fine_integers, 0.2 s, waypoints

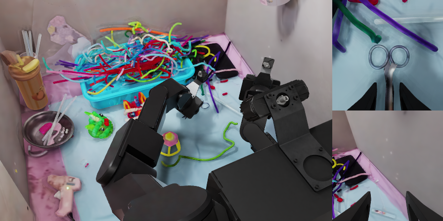R 403 -284 162, 68 -65 -33, -69 -72 0, 45. L 499 -119 13, 16 -49 -86, -95 -31 0, 28. Camera -147 288 929, 57 -28 -77, -43 -90 0
40322,-28361,16172,20935,-8402,14937,4491,49943,-11923,1348,22244,-16204,6186,2803

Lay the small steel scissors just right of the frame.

40314,-28349,16185,20932,-8389,14932,4614,49769,-11788,757,22298,-16316,6034,1738
